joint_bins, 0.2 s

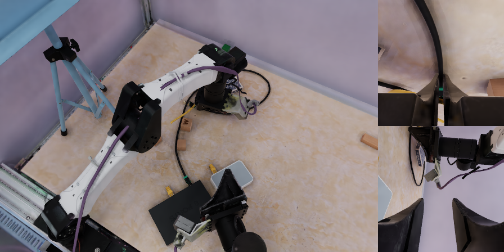R joints 58 98 27 64 9 -90, 280 24 135, 64 75 -15, 9 11 99, 39. L joints -16 154 146 -78 -1 65, 499 203 13, 5 1 -100, -99 -15 -5, 5. Camera 65 -2 762, 41 24 -88, 50 -86 0

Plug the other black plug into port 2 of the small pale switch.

128 128 128 128 128 128 117 124 126 125 134 127 125 0
